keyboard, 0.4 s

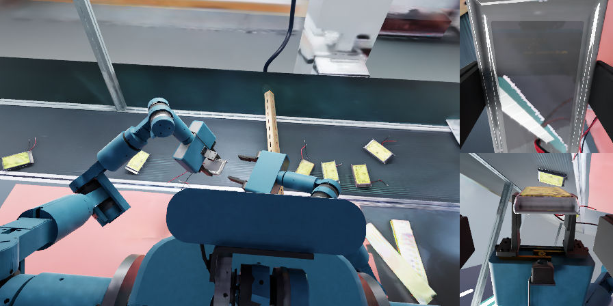R 38 726 539, -78 37 50, -42 28 -87, 72. L -47 763 579, 45 89 4, -41 25 -88, 58. Camera 953, 1 77 64, 100 -2 0

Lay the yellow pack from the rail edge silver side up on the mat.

R> d13 r7 s8 L> a94 f46 s37 k4 q8 j13 x11
